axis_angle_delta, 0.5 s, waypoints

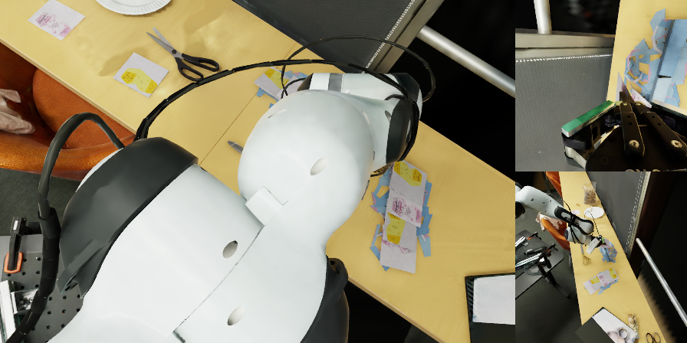R 591 -509 118, 73 -36 -58, -52 26 -81, 2. Camera 156 -197 852, 34 -16 -93, -5 -99 15

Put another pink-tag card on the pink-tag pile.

position: 12.4 10.3 -0.2; rotation: -0.08 -0.29 0.95 18.9; gripper: 0.0
